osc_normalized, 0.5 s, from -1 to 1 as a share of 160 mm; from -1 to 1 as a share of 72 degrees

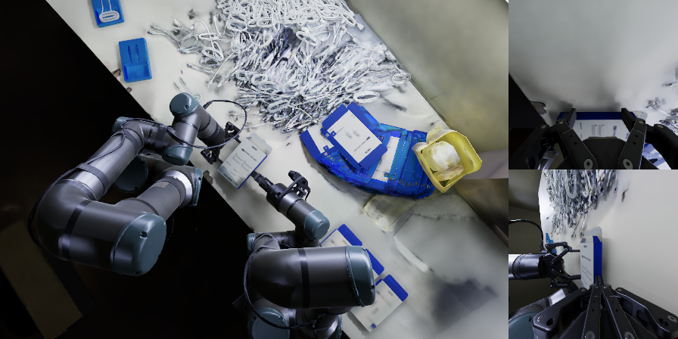R 270 56 43, -8 75 -65, 8 -65 -76, 0. L 261 173 9, 6 -49 -87, 99 12 0, 88. Camera 241 30 1283, 3 3 -100, 74 -67 0

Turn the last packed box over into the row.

[-0.001, 0.014, 0.044, 0.075, 0.011, -0.004, 1.00, 0.000, 0.000, 0.000, 0.000, 0.000, 0.000, -1.00]
